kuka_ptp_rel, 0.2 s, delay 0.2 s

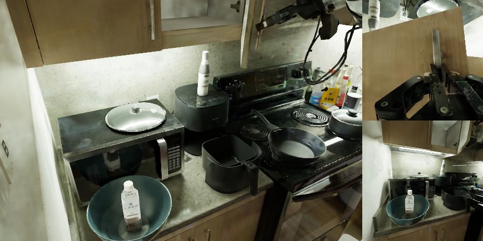R joints -6 -34 -13 -111 29 128 -40, 498 -114 702, 84 22 -50, -25 97 1, 13. Camera 45 566 827, 67 -55 -50, -63 -77 0

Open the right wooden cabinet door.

PTP_REL {A1 0.00, A2 -0.04, A3 0.09, A4 -0.11, A5 -0.08, A6 0.23, A7 0.16}
GRIP(0.0)
